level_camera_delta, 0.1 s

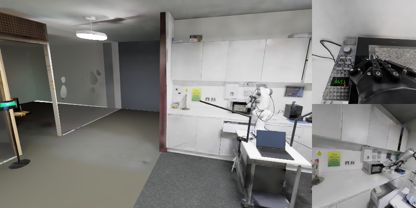R 1709 777 2923, 18 79 59, -96 0 30, 0. Camera 913, 0 23 97, 100 0 0

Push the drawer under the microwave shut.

R505503521499499500501
